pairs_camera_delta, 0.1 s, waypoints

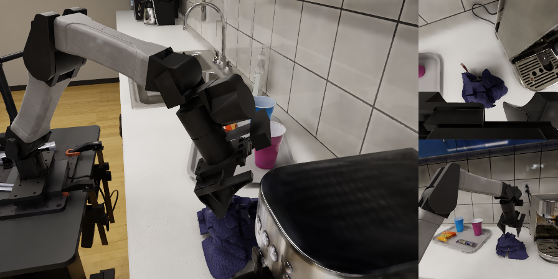R 22 114 594, 47 80 37, -14 49 -86, 74. Camera 524, 0 -86 -50

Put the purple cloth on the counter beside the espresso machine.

position x=-23 y=-57 z=-28 rotation rx=-0.5 ry=+0.8 rz=-0.5 grip=+1
